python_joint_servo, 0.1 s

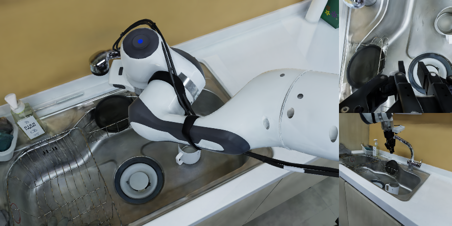R joints 23 27 -5 -91 -15 132 -72, 721 193 142, 30 -16 -94, -95 -16 -28, 24. Camera 239 391 815, 51 -27 -82, -48 -88 0
arm.servo_j([0.393, 0.478, -0.082, -1.581, -0.258, 2.299, -1.249])
arm.gripper.move(0.024)

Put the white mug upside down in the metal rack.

arm.servo_j([0.469, 0.485, -0.126, -1.633, -0.392, 2.217, -1.177])
arm.gripper.move(0.041)
